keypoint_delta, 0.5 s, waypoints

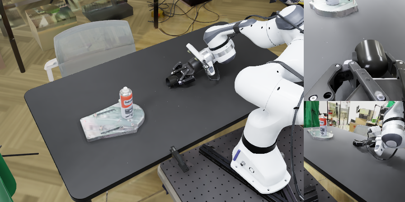R 100 1034 1181, -83 38 -42, -46 -2 89, 51. Camera 1063, 0 70 71, 100 0 0

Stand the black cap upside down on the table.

R499494499511505483493505521
